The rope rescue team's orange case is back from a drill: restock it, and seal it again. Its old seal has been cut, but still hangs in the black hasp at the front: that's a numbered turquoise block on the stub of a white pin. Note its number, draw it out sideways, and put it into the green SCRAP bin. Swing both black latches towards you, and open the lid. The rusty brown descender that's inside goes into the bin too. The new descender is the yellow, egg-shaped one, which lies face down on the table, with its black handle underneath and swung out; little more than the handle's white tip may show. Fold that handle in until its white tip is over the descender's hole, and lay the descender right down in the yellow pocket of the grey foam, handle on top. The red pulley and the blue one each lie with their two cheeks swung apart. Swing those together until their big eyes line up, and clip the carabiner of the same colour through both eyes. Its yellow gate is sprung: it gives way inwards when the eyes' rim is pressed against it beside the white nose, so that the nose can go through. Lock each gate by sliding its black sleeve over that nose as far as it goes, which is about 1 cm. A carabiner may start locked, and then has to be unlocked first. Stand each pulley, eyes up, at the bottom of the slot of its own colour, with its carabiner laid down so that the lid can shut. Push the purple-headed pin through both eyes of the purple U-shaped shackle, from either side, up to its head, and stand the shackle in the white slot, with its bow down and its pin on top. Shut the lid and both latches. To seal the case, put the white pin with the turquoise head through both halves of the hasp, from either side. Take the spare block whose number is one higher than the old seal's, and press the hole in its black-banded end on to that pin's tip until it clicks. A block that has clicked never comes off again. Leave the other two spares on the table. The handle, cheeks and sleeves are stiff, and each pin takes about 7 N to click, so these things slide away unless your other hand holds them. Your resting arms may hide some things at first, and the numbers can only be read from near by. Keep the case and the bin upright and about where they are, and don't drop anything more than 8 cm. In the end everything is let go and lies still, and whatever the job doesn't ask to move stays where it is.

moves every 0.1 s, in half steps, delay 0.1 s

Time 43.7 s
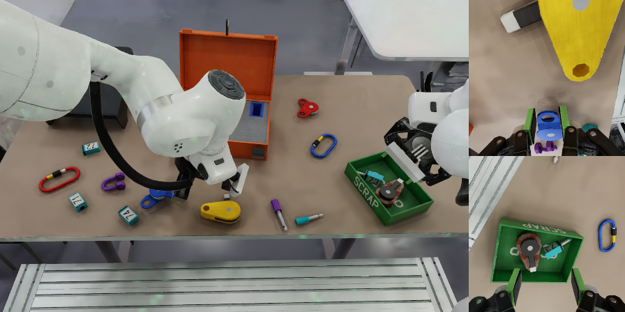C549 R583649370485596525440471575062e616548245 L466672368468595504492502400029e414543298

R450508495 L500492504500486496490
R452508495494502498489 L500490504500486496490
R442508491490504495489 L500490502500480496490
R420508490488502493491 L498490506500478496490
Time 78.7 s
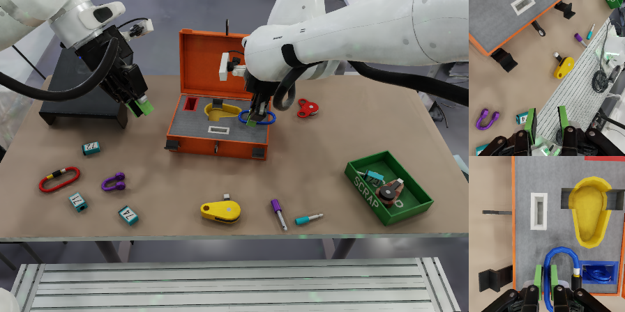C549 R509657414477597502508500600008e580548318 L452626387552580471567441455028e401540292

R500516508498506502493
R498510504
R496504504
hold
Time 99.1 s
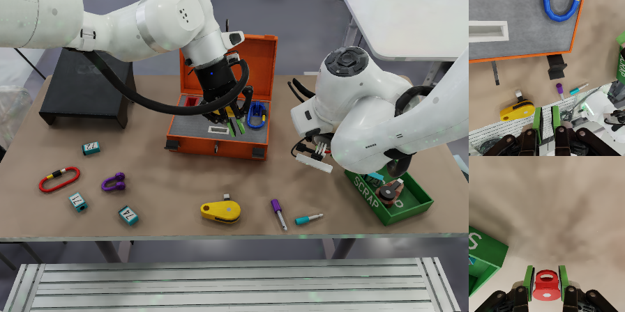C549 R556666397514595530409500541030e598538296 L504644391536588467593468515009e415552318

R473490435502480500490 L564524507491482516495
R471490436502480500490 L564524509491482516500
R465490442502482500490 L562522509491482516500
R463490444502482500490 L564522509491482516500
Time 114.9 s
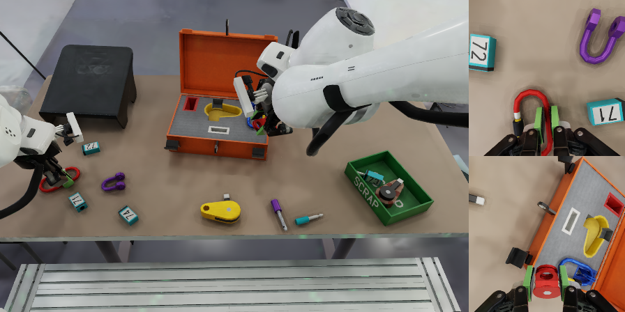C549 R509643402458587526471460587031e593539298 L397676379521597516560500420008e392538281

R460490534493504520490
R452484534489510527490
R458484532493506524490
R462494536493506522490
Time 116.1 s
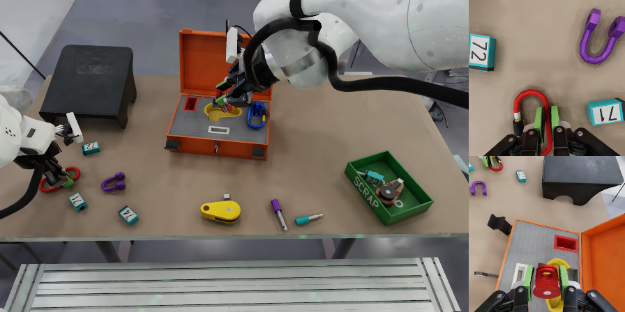C549 R485639422424563517502475597030e577548315 L397676379521597516560500420008e392538281

R462500538489502519490
R448492535485504527490
R460490534489502521490
R468504532491500518490
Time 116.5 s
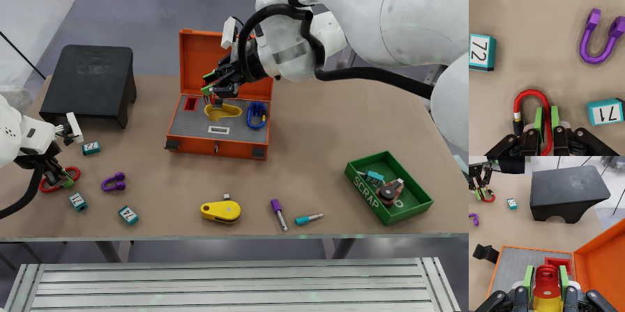C549 R478640430416553514507485599030e573553323 L397676379521597516560500420008e392538281

R463492524489502517490
R460494530489502519490
R475502523491500514490
R479500515493498510490
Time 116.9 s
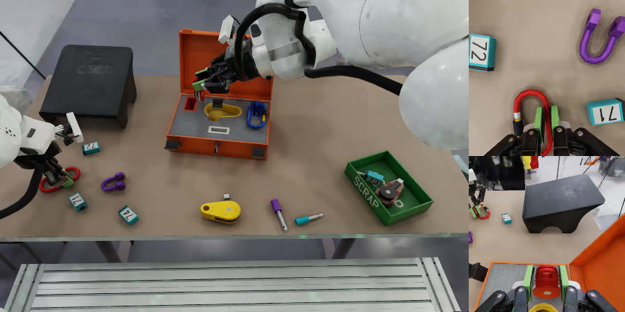C549 R472640434412545512510493599030e570559329 L397676379521597516560500420008e392538281

R483500511496500508490
R481504511496500508490
R485506509498500508490
R487502509498498506490
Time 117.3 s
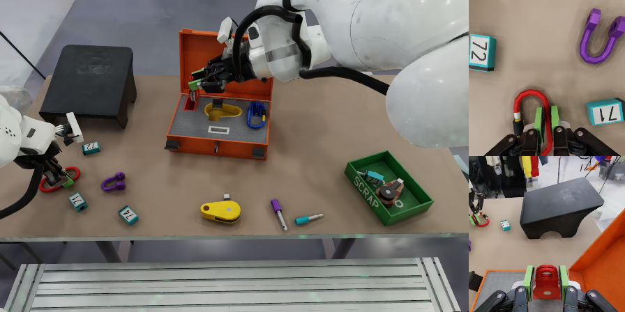C549 R470642437409541510510498599030e569562333 L397676379521597516560500420008e392538281

R488500507498500506490
R486502507498500506490
R488500505498500506490
R492498504
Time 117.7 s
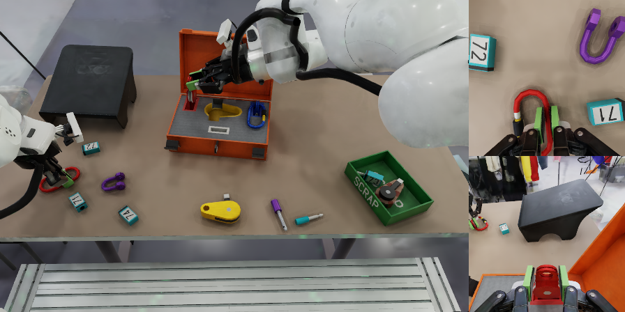C549 R468644438408538510510500599030e568565335 L397676379521597516560500420008e392538281

R496494502
R496492500
R496494498
R498496500
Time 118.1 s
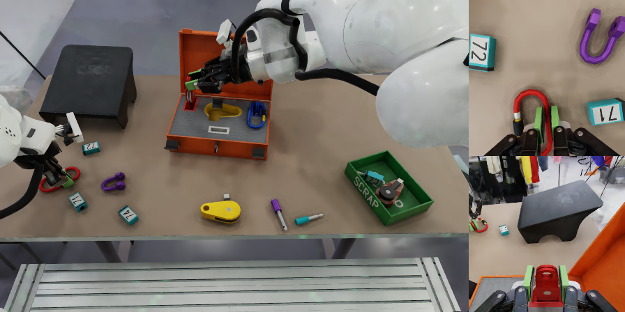C549 R467643439408537509510501599030e568565336 L397676379521597516560500420008e392538281

hold
hold
R500510500500500502490
R500524500498500504490
R500540500
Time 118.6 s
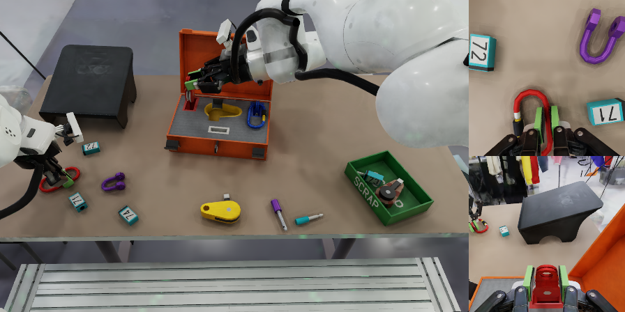C549 R467645438407536509510501599030e567566336 L397676379521597516560500420008e392538281

R500544502
R498522504
R498518502
R500520502
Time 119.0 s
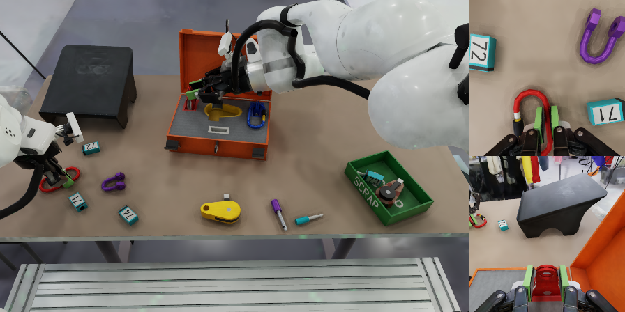C549 R467651438407536509510502599030e567569338 L397676379521597516560500420008e392538281

R500530502
R498518502
R498510502
R498510502
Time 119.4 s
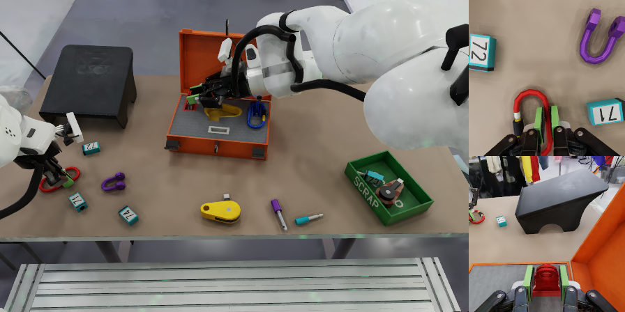C549 R467655438407536509510502599030e566571339 L397676379521597516560500420008e392538281

R500518502
R500518502
R500516502
R498512502
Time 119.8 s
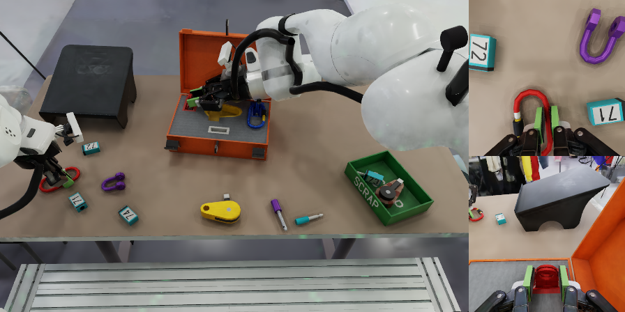C549 R467658438407536509510502599030e566572340 L397676379521597516560500420007e392538281

R498506502
hold
hold
hold
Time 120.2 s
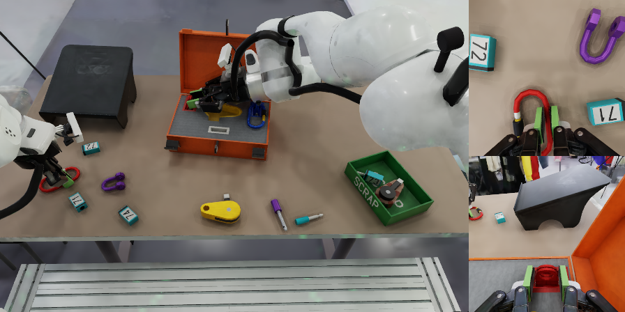C549 R467659439407536509510502599030e566572341 L397676379521597516560500420007e392538280

hold
R500502500502500500514 L508472504
R500502500502500500512 L516442509
R500502500500500500512 L514444507
R500500500500500500507 L523462511498502500493
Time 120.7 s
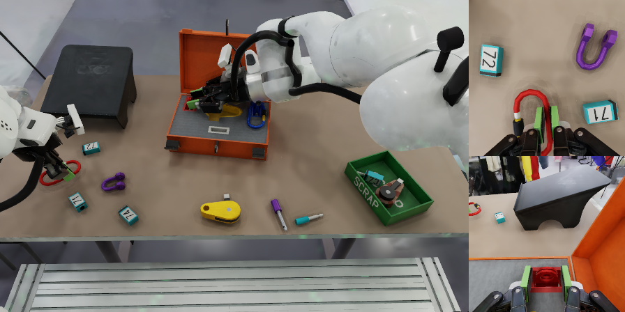C549 R467659439407535509510501599043e566572341 L400667380521596516560501420007e392538276

L541474524498506502492
L558460535500506502492
L554464535498514502492
L552476531498522502492
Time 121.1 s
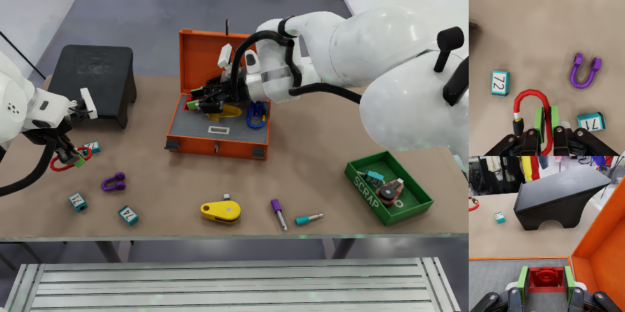C549 R467659439407535509510501599043e566572341 L409661385521597515554501416007e393538275

L558480535498524500492
R510484499 L560482537500522500492
R518466499 L560484535498522500492
R524454495 L562484537498524500492
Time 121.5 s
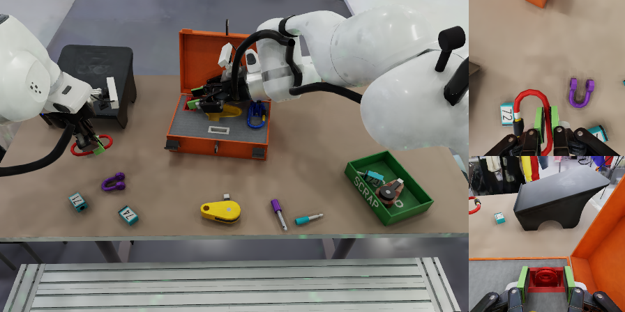C549 R469656439407535509510501599043e567570339 L421658392522597511539501408007e395538282

R539464478499500490500 L562486539498524500492
R552478463497498480500 L560490537500522500492
R560476455497500474500 L562492535498524498493
R536480470499500486500 L539494522498514498492
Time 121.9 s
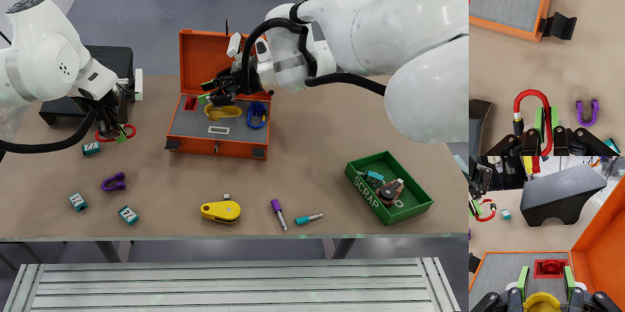C549 R478649434411545509510500600043e571562334 L434656399523597506522501402007e399539290

R536488470499500484500 L537494524498514498492
R548492466497498480500 L545494526500520500493
R562474457497500474500 L566494536500522498493
R540476468499500484500 L543498528498514498492
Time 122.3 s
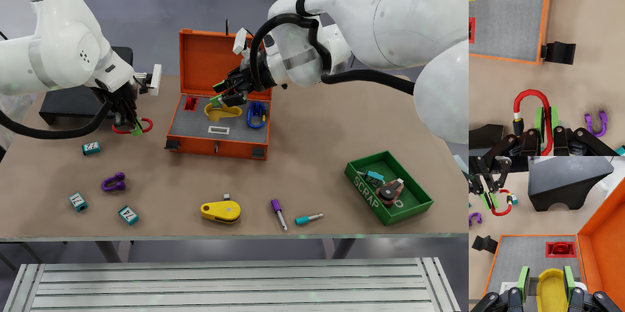C549 R487645428418557508509500600043e575554326 L444655405524597503509501400007e402541296

R538490470497500484500 L537498524498514498492
R546494468497500480500 L547494526500520498493
R562476457497500474500 L568496538500524498493
R540476466499500484500 L545502524498514498493
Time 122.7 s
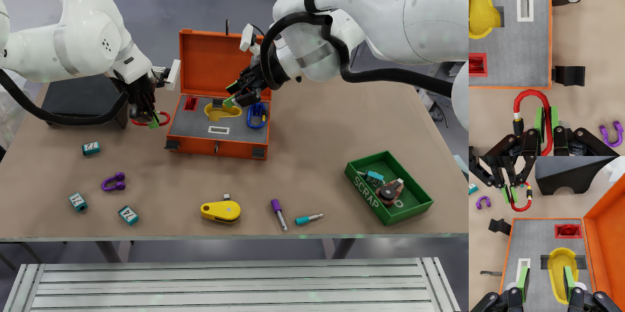C549 R496642421427568507509499600043e580548319 L453654410525597500495501400007e406543303

R540488470497500484500 L537500524498508498493
R544494472497500482500 L541496524500506498492
R548482464499500480500 L553500529500508498492
R538480468499500486500 L541504524
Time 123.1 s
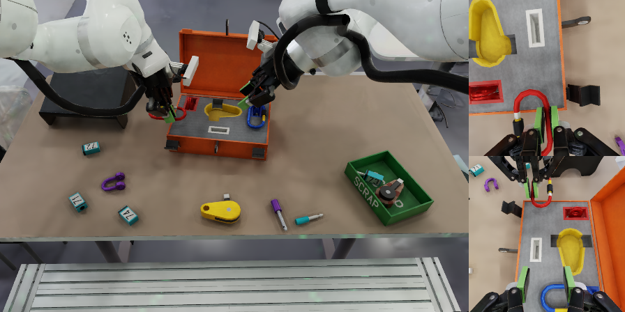C549 R503640417434575506508499600043e584544312 L460654414525597499491501400007e409546309

R525498481499500490500 L521500515
R510502495 L518502509
R502498496 L518512507
L518516509
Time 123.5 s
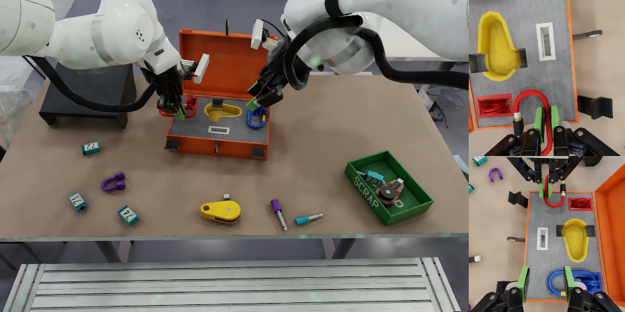C549 R507638414439579506508499600043e587542308 L465655417526597498489501401007e411548313

L515512511
L512506509
L512508507
L512510507
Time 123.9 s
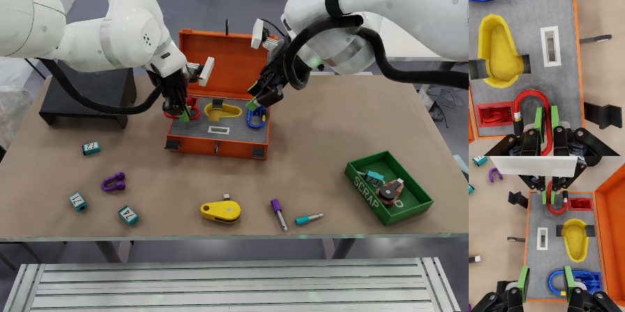C549 R507638413439579506508499600043e588542308 L467658419526597498489501401007e413550316

L512508507
L508502504
L506500502
L504498500
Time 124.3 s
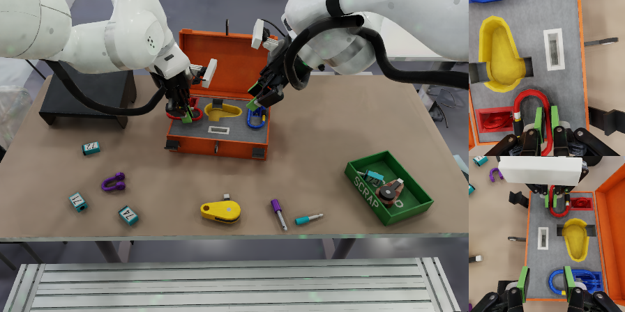C549 R507638413439579506508499600043e588542308 L469659419525597498489501401007e413550317

hold
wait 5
L501508510498500498493
L503516520
L503514528
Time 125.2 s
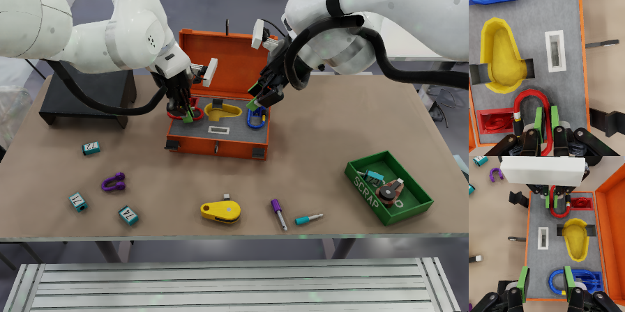C549 R507638413439579506508499600043e588542308 L469660420526596498490501401007e414551318

L505504528
L503500528
L502500530
L502500530
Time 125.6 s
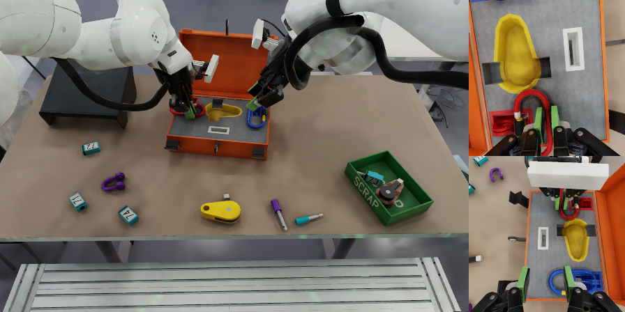C549 R507638413439579506508499600043e588542308 L470661427527596497490500401008e415555323

L502500530
L501500520
L499500510
hold
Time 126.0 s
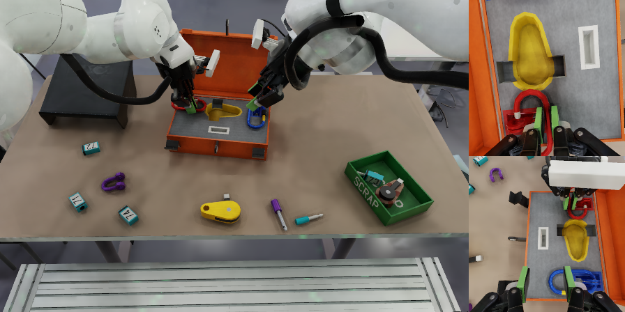C549 R507638413439579506508499600043e588542308 L470661430527596497490500401008e416557326

L492502504
L486500503
L480500505
L482502503
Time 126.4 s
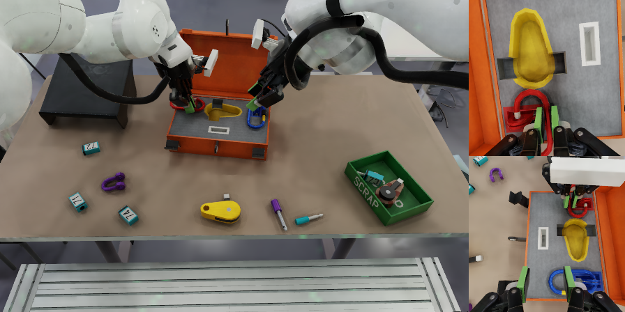C549 R507638413439579506508499600043e588542308 L469661431527596497490500401008e415557326

L484502501
L486500499
L486500499
L492502500
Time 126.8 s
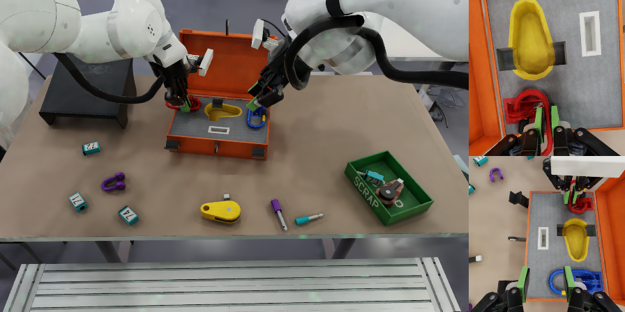C549 R507638413439579506508499600043e588542308 L465661431527596497490500401008e414557326

hold
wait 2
L502500496498484500492
L502498496498466498492
L504498494500462498492
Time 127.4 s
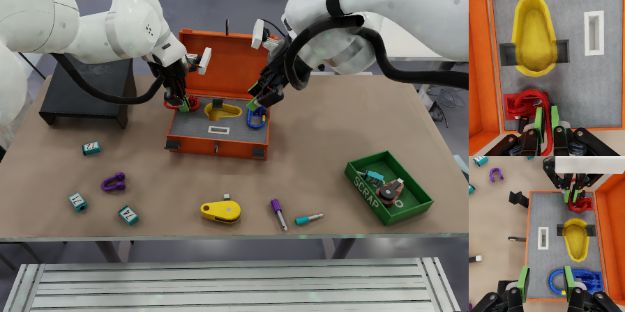C549 R507638413439579506508499600043e588542308 L466661431528596499502499400008e414556324

L504498494502462500492
L504498496500462500492
L504500498500462502492
L504500500500462502492
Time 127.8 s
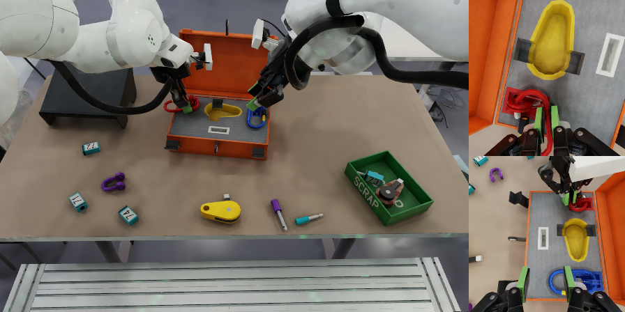C549 R507638413439579506508499600043e588542308 L467660431527596507530499405007e415553321

L504500498502462502492
L504500498502462500492
L504500498500462500492
L504500500500462502492
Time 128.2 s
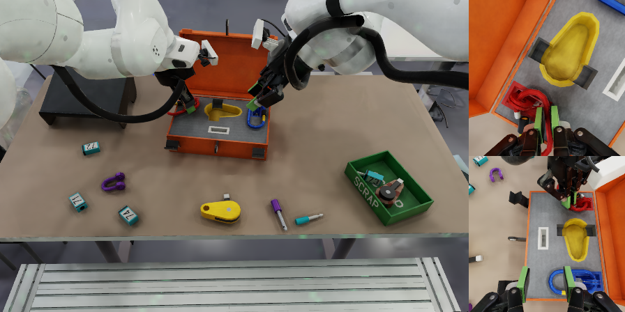C549 R507638413439579506508499600043e588542308 L469660431525596514553499415007e416552318

L506500500500462502492
L506500500502462502492
L504500502502462502492
L504498504500462502492
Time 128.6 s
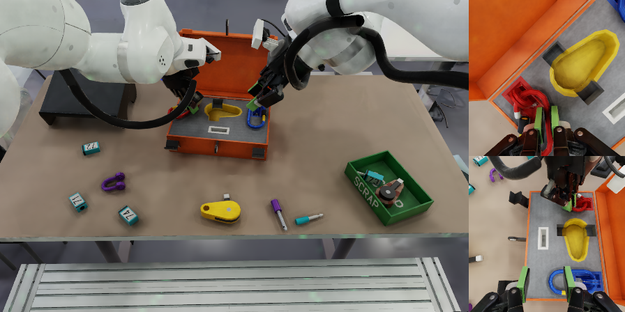C549 R507638413439579506508499600043e588542308 L470661431519596521577499436007e419552317

L506498504500464502493
L504500506502462502492
L506502508502462502492
L506502508500462500493
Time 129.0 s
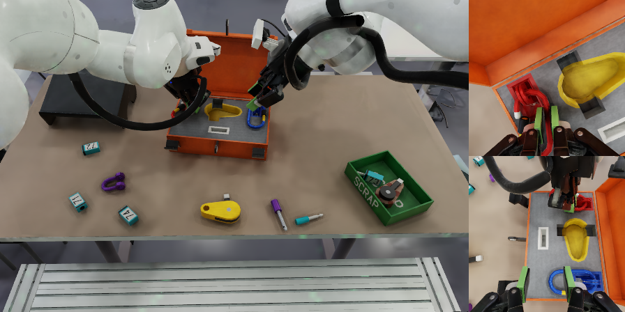C549 R507638413439579506508499600043e588542308 L472661432512596525592499460007e422552315

L504502508500462500493
L504502508500462502492
L506504506500462504492
L504504504500478502493
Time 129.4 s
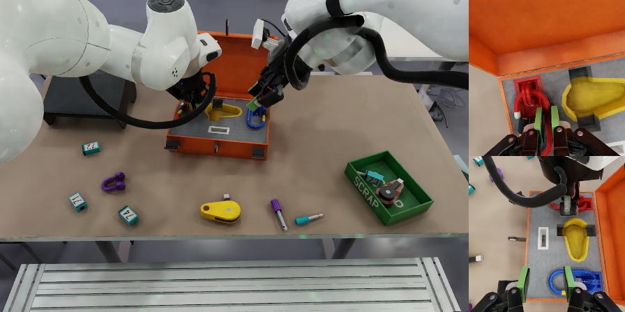C549 R507638413439579506508499600043e588542308 L473661433505596527599498488007e425553315

L502504502
L498502500500500500514
L496502500500500500512
L496502500500500500511
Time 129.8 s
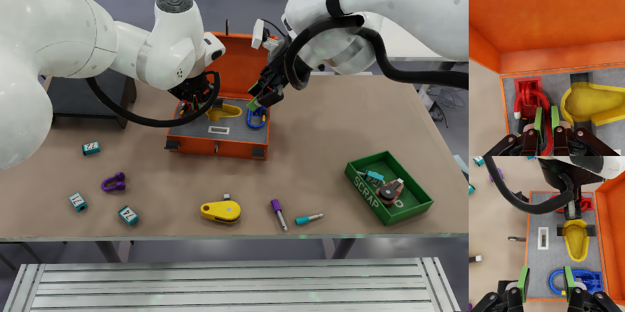C549 R507638413439579506508499600043e588542308 L473661433504596527600499490016e426554315

hold
R491512474498500494500 L496488500
R483524449499500488500 L492474498
R477528437501500486500 L488466497
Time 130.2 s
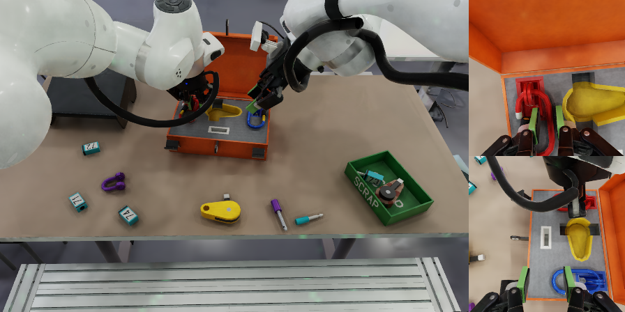C549 R506640408442581504508500600043e588541306 L472659434504596528599499490019e425553314

R479526441501500482506 L466476490502502502506
R485528441499500478506 L449490487506502502506
R481526443499500476500 L441494485508500500500
R481526441499500476500 L468492490
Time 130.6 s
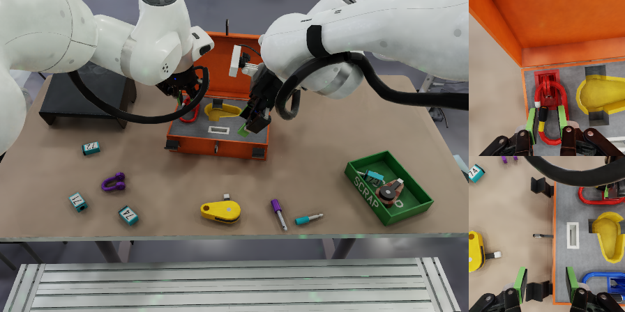C549 R501646395454589504507499600049e588540302 L463656432504595531599500490025e421550312

R483526443499500476500 L494496496
R483524445499500476500 L506500502
R481526443499500476508
R483526443497500476508
